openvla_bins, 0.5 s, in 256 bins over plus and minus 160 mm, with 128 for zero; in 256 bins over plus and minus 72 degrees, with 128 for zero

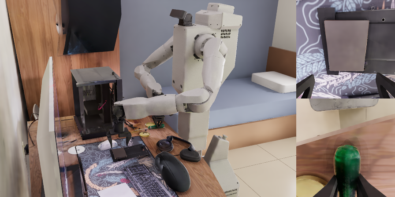R 67 191 2013, 0 94 35, 27 34 -90, 24. L -162 262 1636, -1 94 33, 96 -8 26, 85. Camera 883, 0 -94 -34

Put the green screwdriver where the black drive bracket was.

102 73 160 128 153 137 0 166 102 192 128 171 144 152
